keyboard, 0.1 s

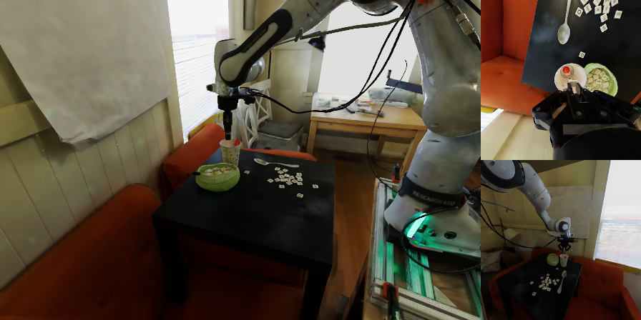R -47 376 901, 0 100 0, 3 0 -100, 17. Camera 518, 0 47 88, 100 0 0

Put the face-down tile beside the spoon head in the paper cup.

> x17
